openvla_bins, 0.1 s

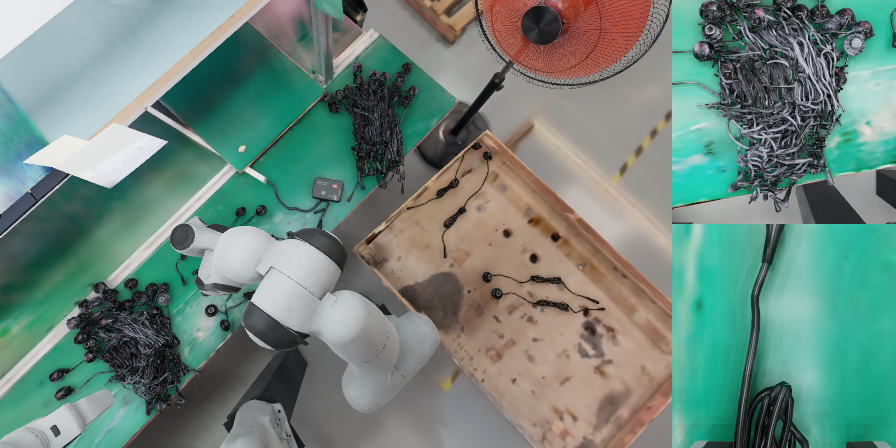R -384 76 1084, 0 16 99, -70 -71 11, 46. L -564 431 732, 0 11 99, 81 -59 7, 78. Camera 1246, 0 -16 -99

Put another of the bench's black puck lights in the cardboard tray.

132 125 113 128 129 131 156 128 128 128 128 128 128 255
